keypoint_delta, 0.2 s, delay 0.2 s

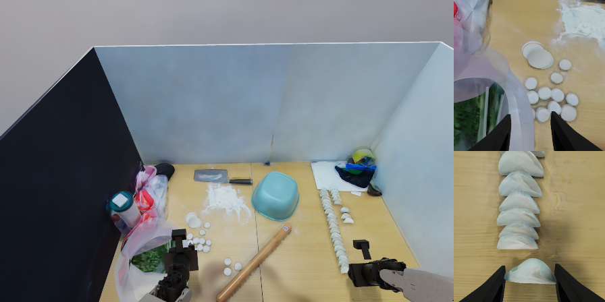R 456 880 226, 0 96 26, 100 -1 4, 45. L -151 801 292, -7 64 76, 100 0 9, 35. Base. Camera 927, 0 73 68, 100 0 0

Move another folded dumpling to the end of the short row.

R498498501503500500494501499 L500500500505500500496500499 B500500500
